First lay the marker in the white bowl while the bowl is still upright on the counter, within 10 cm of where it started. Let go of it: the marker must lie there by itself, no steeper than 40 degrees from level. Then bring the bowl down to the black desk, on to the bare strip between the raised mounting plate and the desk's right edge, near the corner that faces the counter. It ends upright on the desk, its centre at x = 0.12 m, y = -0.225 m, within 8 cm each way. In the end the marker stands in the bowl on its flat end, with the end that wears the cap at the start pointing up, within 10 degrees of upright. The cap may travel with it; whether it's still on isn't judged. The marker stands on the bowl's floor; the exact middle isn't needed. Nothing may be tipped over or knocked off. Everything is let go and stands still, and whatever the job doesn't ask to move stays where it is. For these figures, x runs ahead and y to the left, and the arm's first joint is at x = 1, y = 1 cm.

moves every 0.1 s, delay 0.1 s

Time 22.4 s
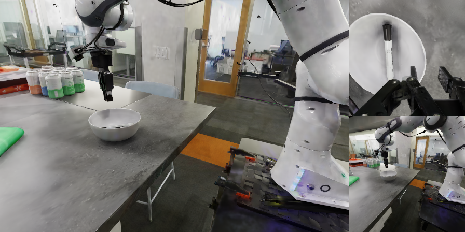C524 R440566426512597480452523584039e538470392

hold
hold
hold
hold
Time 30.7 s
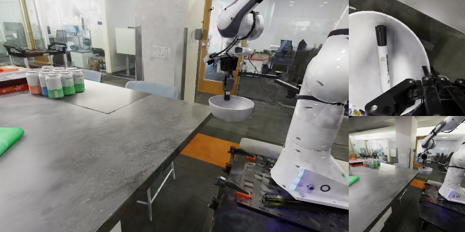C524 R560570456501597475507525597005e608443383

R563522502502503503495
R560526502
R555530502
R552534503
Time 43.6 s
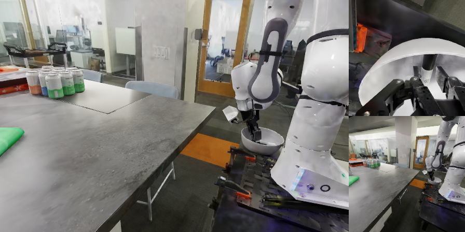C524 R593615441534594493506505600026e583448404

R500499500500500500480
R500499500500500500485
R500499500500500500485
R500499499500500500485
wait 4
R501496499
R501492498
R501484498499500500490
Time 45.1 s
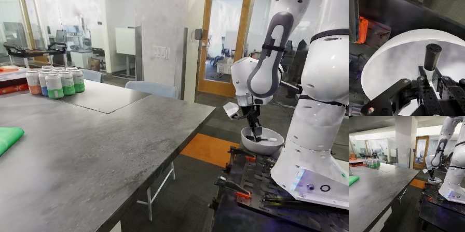C524 R594609442536593491507506600015e590445399

R496466501478500504490
R496469504474500504490
R496472506472499504490
R497476508473499503490
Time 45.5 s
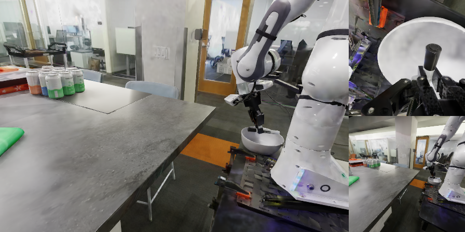C524 R594597440532590469509530595015e596444393

R498481509475499502490
R499488509480498501490
R499494509484498501490
R499499507489499500490
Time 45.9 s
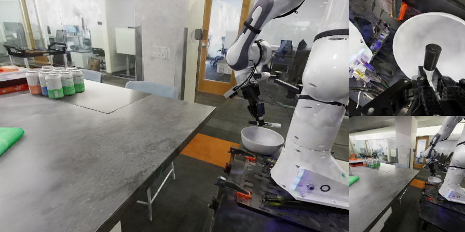C524 R594591441530583454507546588015e593445396

R498502505493499500490
R497503504495499501490
R495502503496500501490
R495502503497500502490
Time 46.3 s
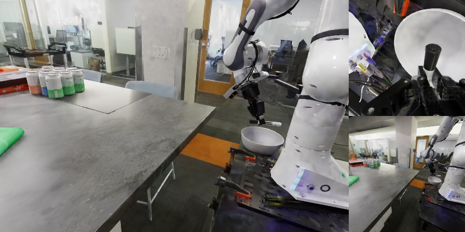C524 R595591442532580450507551586015e589446399

R494502503497500502490
R496502503
R498502502
R499502501
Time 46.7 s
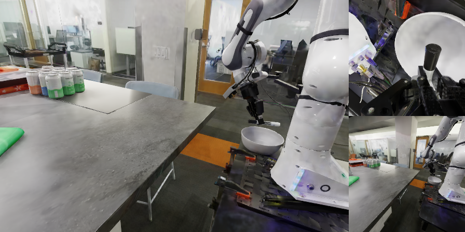C524 R594591443530580448507553585015e587446400

hold
hold
hold
hold
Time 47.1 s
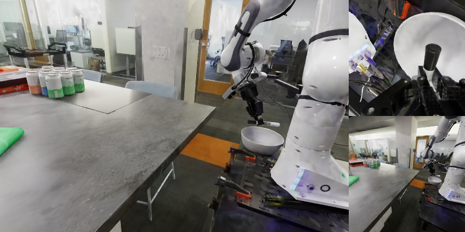C524 R593592443531579447506553584015e586447402

hold
hold
hold
hold
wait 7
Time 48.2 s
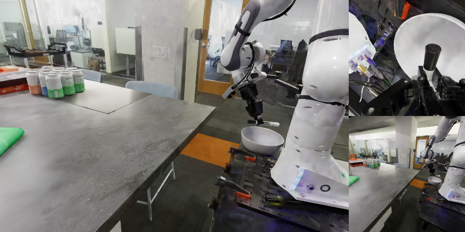C524 R593591443530580448506553584015e586447401

hold
hold
hold
hold
hold
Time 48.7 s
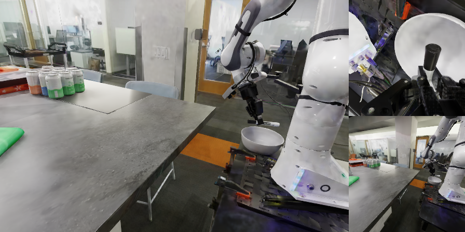C524 R593591443530579447506554584015e586447401

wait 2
R500500501499499502490
R501501501498497505490
R501501500496494511490
R501502500493492518490
R500503499491489525490
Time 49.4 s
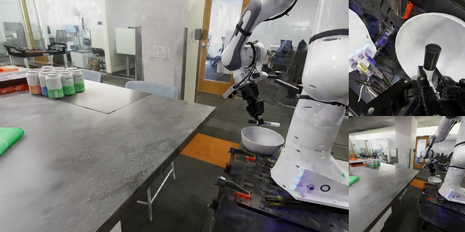C524 R594591442527580446500556583015e587447401

R501503499489487530490
R502503500488485533490
R503503501488484534490
R504504503487484533490
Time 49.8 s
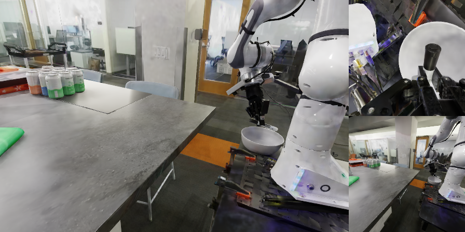C524 R593592441511580441475560576015e589447403

R505505505487484533490
R505506506487483532490
R505508506487483532490
R505509506486482532490
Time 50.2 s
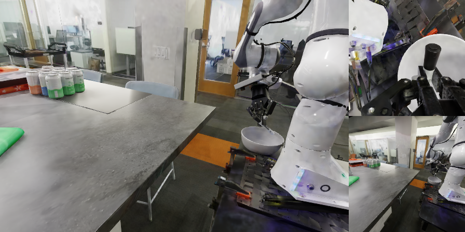C524 R594591439494574433445554564015e588449408

R505510506486482532490
R505511507486483532490
R505512507486483532490
R506512507486483532490
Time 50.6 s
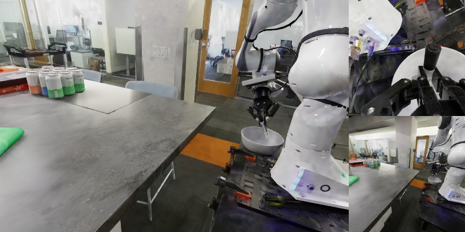C524 R594590438484561422420538547015e585455419

R506512507486484533490
R505513507487485530490
R504513507488487528490
R503512507491490522490
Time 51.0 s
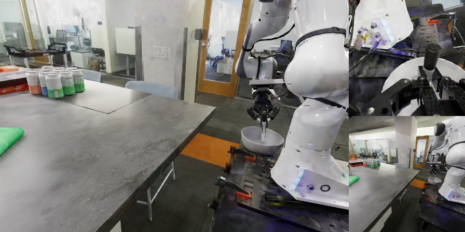C524 R595591438480545413406515530015e585464430

R503511507493492517490
R503510507495495510490
R503508506497496506490
R503507505498498503490
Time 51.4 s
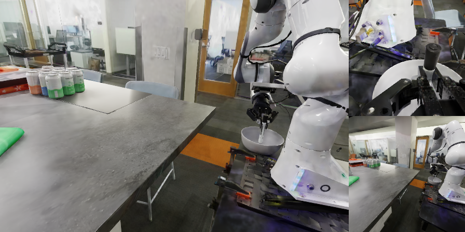C524 R595592438479536409403501522015e585470436

R503507504
R503507504
R503507504
R503507503
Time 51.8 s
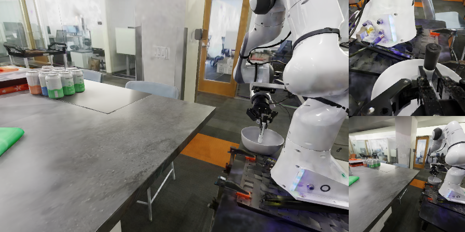C524 R595592439480536409402500522015e585471437

R502506502
R501504501
hold
hold
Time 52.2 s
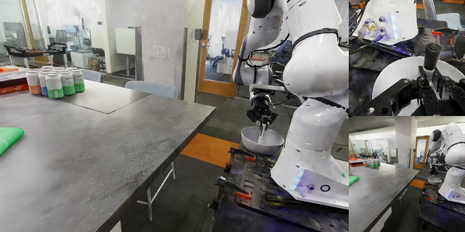C524 R596594439481534408402500521015e584473439

R499498501
R498501500
R499504500
R499507499
R499510499
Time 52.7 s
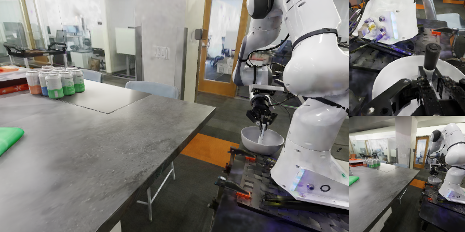C524 R596595440480534408402500521015e584474440

R500513499
R500515500
R500513501
R501511501
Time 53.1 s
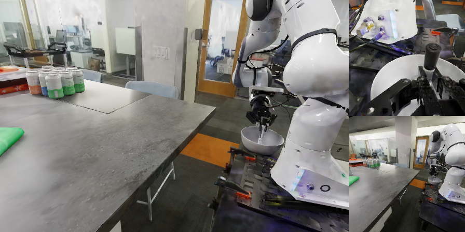C524 R596596439480533408402500521015e584475441

R501509501
R501507501
R500506501
R500506501
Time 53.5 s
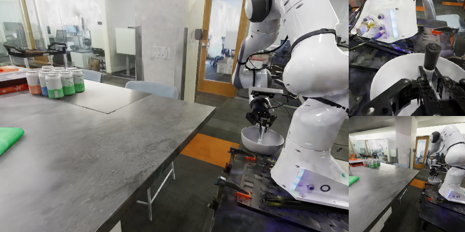C524 R596597439480533408402500521015e584476441

R500506501
R500504500
R500503499
hold
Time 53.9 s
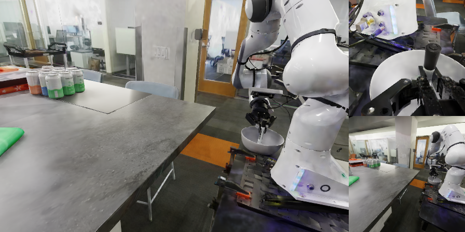C524 R596598440480534408402499521015e584476441

R500500498
R500500498
R500501498
R500502498
R500504499
R500505499
R500507499
R500508499
R500500500
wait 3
R500500500500500500531
R500500500500500500531
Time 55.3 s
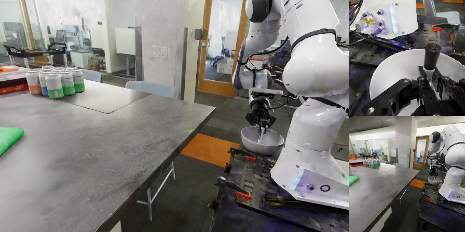C524 R596599440480534408402499521015e584476441

R500500500500500500530
R500500500500500500521
R500500500500500500511
hold
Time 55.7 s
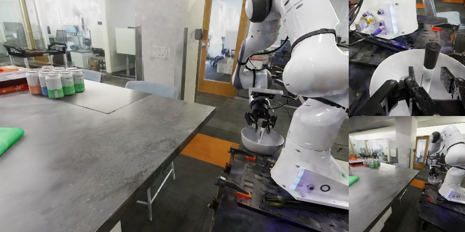C524 R596599440480534408402499521046e584476441

hold
hold
hold
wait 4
R501497503500500500514
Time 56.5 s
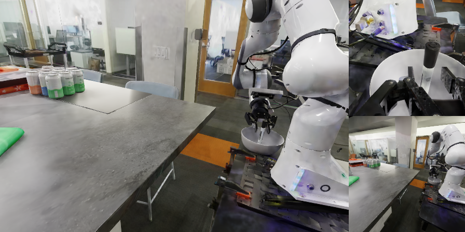C524 R596599440480534408402499521046e584476441

R501495506500500500514
R503488515500500500525
R505481523500500500515
R508472532500500500528
